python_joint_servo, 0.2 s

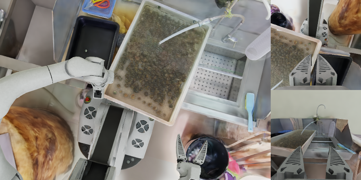R joints -154 -3 49 -152 40 -23 21, 335 -410 254, 92 3 -38, 2 -100 -2, 119. L joints -29 25 124 -89 -10 -24 -65, 503 57 219, 3 0 -100, -16 99 -1, 24. Camera 374 -127 1400, 10 3 -99, 25 -97 0
right.servo_j([-2.685, -0.054, 0.859, -2.657, 0.693, -0.410, 0.361])
right.gripper.move(0.119)
left.servo_j([-0.498, 0.437, 2.160, -1.558, -0.174, -0.425, -1.126])
left.gripper.move(0.024)

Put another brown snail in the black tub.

left.servo_j([-0.450, 0.313, 2.160, -1.518, -0.228, -0.396, -1.124])
left.gripper.move(0.026)
